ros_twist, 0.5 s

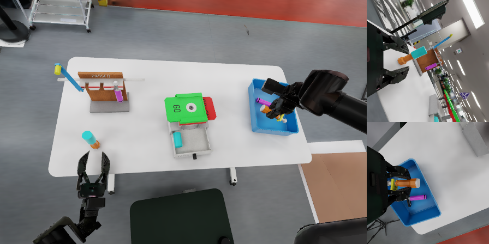R 495 -404 100, 18 -11 -98, 79 -57 21, 26. L 401 371 62, 99 -10 -2, -10 -90 -42, 47. Camera 176 188 850, 37 -21 -91, -16 -97 16

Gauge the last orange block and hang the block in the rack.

right_twist: {linear: {x: 0.003, y: -0.023, z: -0.070}, angular: {x: -0.12, y: -0.03, z: 0.14}}
right_gripper: {position: 0.000}
left_twist: {linear: {x: 0.009, y: 0.029, z: -0.016}, angular: {x: -0.67, y: 0.24, z: 0.13}}
left_gripper: {position: 0.048}
